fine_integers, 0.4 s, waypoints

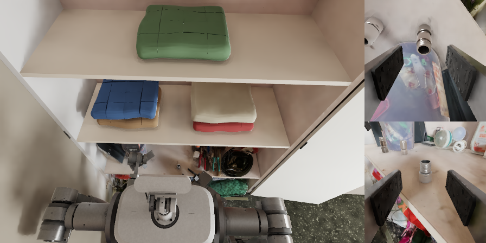R 403 -83 44, 64 75 -17, 76 -65 1, 49. L 453 248 97, 33 27 -91, -65 76 -1, 47. Camera -130 -50 1470, 57 1 -82, 3 -100 1
40345,-8252,4446,-18719,-8679,-15846,4931,45283,24848,9708,-9467,25512,1933,4713

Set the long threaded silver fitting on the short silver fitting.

43215,-5256,2603,-18724,-8723,-15841,4421,46708,25479,5229,-9422,25491,1904,4754
